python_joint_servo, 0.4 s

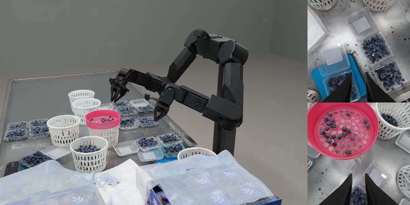R joints -39 7 15 -80 -21 20 78, 582 -103 209, 53 30 -79, 58 -81 8, 21. L joints 29 -39 -31 109 46 12 -86, 443 218 200, 38 -18 -91, -43 -90 0, 22. Camera 997 1681 858, -33 -88 -34, -94 35 0
right.servo_j([-0.674, 0.126, 0.269, -1.394, -0.374, 0.357, 1.361])
right.gripper.move(0.021)
left.servo_j([0.514, -0.680, -0.547, 1.899, 0.803, 0.217, -1.499])
left.gripper.move(0.022)

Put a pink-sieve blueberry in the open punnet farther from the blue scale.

right.servo_j([-0.898, 0.088, 0.382, -1.029, -0.455, 0.494, 1.373])
right.gripper.move(0.022)
left.servo_j([0.565, -0.730, -0.621, 1.900, 0.844, 0.270, -1.466])
